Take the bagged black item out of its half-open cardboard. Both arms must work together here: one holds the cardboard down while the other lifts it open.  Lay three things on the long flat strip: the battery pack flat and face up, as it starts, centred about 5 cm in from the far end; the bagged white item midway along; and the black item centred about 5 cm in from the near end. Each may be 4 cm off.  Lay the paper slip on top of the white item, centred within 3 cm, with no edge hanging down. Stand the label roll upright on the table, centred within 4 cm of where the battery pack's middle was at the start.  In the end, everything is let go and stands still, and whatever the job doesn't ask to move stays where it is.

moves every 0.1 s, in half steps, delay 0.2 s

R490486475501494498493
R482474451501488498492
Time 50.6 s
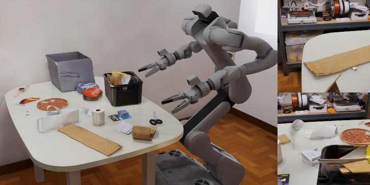C520 R503659770413537467465500594119e654588804 L536667644413537468466500594119e689612701

R485474456500488500500
R482490451503488497490
R478502438505486491491
R471500429505482491500
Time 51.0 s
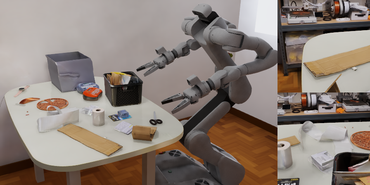C520 R501656763416539462459501591109e652594810 L536667644413537468466500594119e689612701

R483496449505486493500e312532765
R491520434511482489495e301566694
R491542422512478485495e304618606
R483538425513478488500e318638536
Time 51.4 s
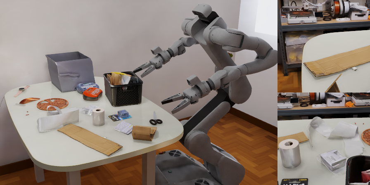C520 R497657755421545458454502589101e633608837 L536667644413537468466500594119e689612701

R476514461510488497500
R470514472509492499500
R481544465511492489500
R472546460512488490500e352546495
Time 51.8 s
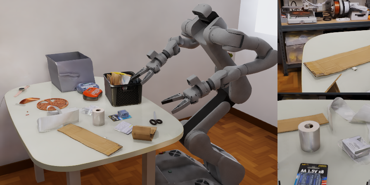C520 R496666743431556453445501583098e602627848 L536667644413537468466500594119e689612701

R471520474507492498500e404518500
R474526479509494499500
R485550473511494489500
R474546473512494492500
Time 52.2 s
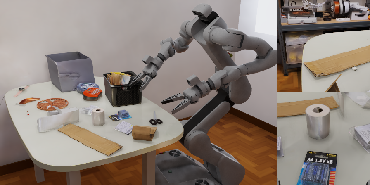C520 R494675737439564453440501580098e580635847 L536667644413537468466500594119e689612701

R470524482508496497500
R475518486507496498500
R485528488508496497500
R483522489506496496500e450496490
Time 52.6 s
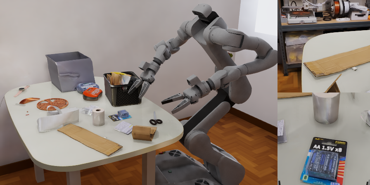C520 R492685732446571455437501577098e564637844 L536667644413537468466500594119e689612701

R485516490503498497500e458494493
R484512492504500500500
R489512494503500497500
R489506494
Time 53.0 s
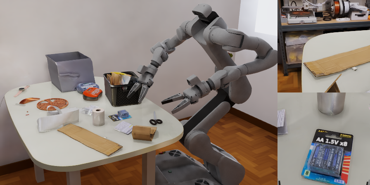C520 R491690729450575457435500576098e557638842 L536667644413537468466500594119e689612701

R493508495503498499500e478490500
R498510495e476488502
R488504498
R493506495501500498500
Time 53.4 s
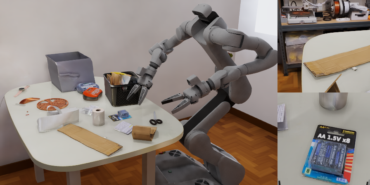C520 R490693728452577458434500575098e553638840 L536667644413537468466500594119e689612701

R495506496
R496502499e485492501
Re489490502
hold
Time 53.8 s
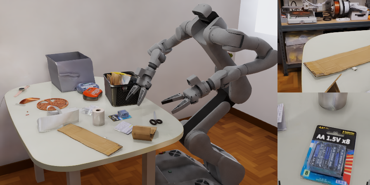C520 R489694728453577458434500575098e551638840 L536667644413537468466500594119e689612701

hold
hold
R483514483503498497500
R467530468507500494500
R442528461506502496500
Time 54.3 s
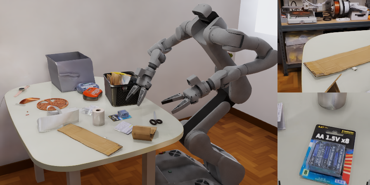C520 R489695727454578458434500575098e549637839 L536667644413537468466500594119e689612701

R430522459505502498500
R444514468
R453512476502502501500
R468530477e476504472
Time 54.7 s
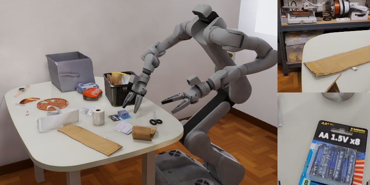C520 R482704720458582462433501575098e539641830 L536667644413537468466500594119e689612701

R478524483e480498486
R478506492
R490504498501500503460
R496502499500500500460
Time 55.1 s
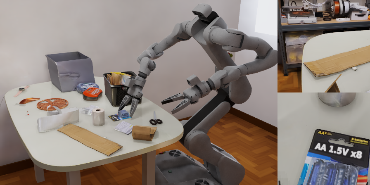C520 R477708716458583463434500575098e534641825 L536667644413537468466500594119e689612701

R497500501500500500475
R499500502500500500485
R499500502500500500485
R499500502500500500485
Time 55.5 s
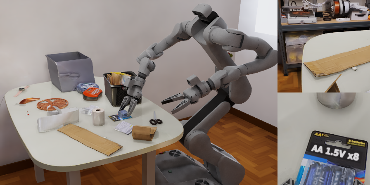C520 R476708716458583463434500575068e534641825 L536667644413537468466500594119e689612701

R499482502
R499462502
R491448501
R491446501e429408529
R479456505e447426523
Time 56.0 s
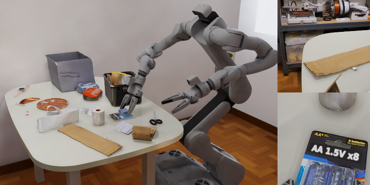C520 R478705716460583462433501574068e532639825 L536667644413537468466500594119e689612701

R452454501498504510490
R485486499
R497498501
hold
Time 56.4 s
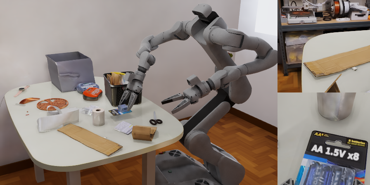C520 R476699716458583463433500575068e524629828 L536667644413537468466500594119e689612701

hold
R493466495
R485432490499502502490
R445384477496504509490
R423360467493504512490
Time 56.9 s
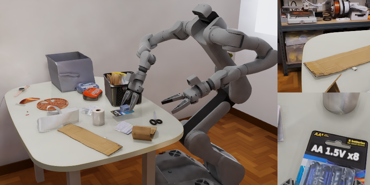C520 R480698716462585463433501574068e521624828 L536667644413537468466500594119e689612701

R413364454493504512490
R422392451496504509490e447424459
R425414448497502507490
R433436451495500507490
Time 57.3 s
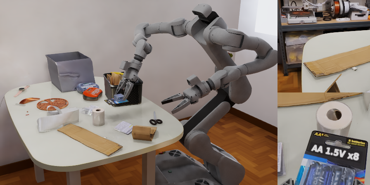C520 R469677710458583463434501576068e509606825 L536667644413537468466500594119e689612701

R446458456
R466472470
R463478467e482470470
R452482458497500501490e477466459
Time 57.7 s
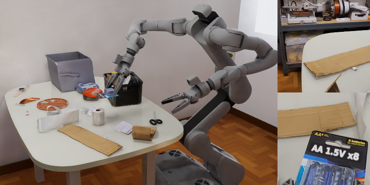C520 R457667702455581462435500576068e502598816 L536667644413537468466500594119e689612701

R437472451
R458480465
R461494468499500502490
R449496459
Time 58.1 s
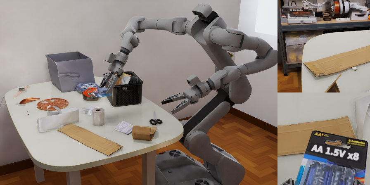C520 R448663695455580461435501576067e498594809 L536667644413537468466500594119e689612701

R443496453499500504490e484480447
R463496467e489476466
R458492465
R443496457
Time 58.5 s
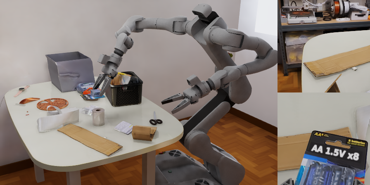C520 R439664688454580461435500576067e496592801 L536667644413537468466500594119e689612701

R442506455499502502490
R464504469
R468516471
R456530464
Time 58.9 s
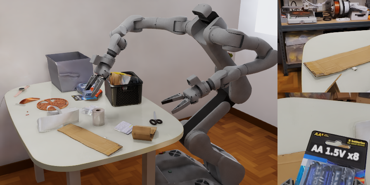C520 R429663680452579461436500577067e494591791 L536667644413537468466500594119e689612701

R450536458
R472526472
R481538478499500502490
R472558477
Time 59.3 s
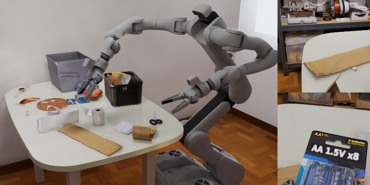C520 R420666674452578460437500577067e494592781 L536667644413537468466500594119e689612701

R471568474
R484544481
R493548489e511536476
R492566493
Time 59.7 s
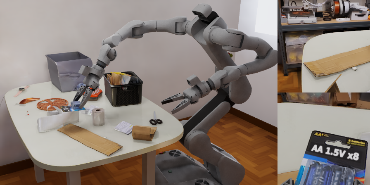C520 R414676669452578460437500577067e496597774 L536667644413537468466500594119e689612701

R498584493
R498556493
R500550494
R496554494
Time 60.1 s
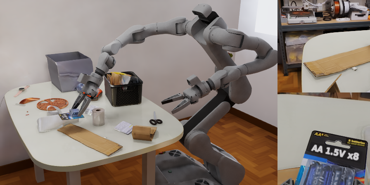C520 R412687668451578460437500577067e498604769 L536667644413537468466500594119e689612701

R499556497
R500546496
R500538496
R501524496
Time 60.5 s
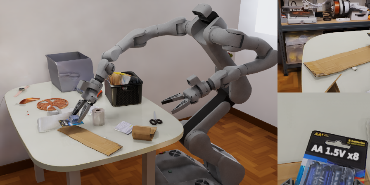C520 R411696667451578460437500577067e501609765 L536667644413537468466500594119e689612701

R503520499
R500520500
R500520500
R501518498
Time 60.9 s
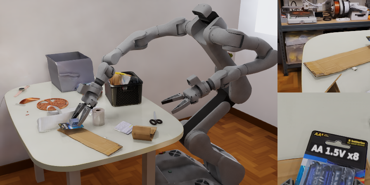C520 R411701667452578460437500577067e503611762 L536667644413537468466500594119e689612701

R500516500
R502516501
R500516500
R500516500
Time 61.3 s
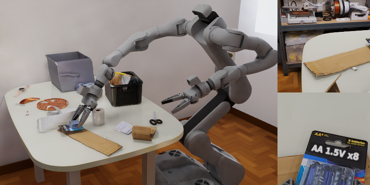C520 R411703667452578460437500577067e504613761 L536667644413537468466500594119e689612701

R503510499
R503506499499500502525
R500504500499500502525
R499506504500500500518
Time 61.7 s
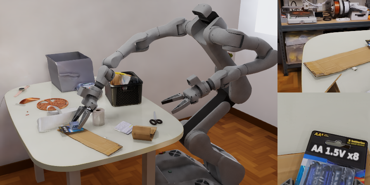C520 R411705666452578460437500577070e505614760 L536667644413537468466500594119e689612701

R499506504
R501506503
R504504501
hold
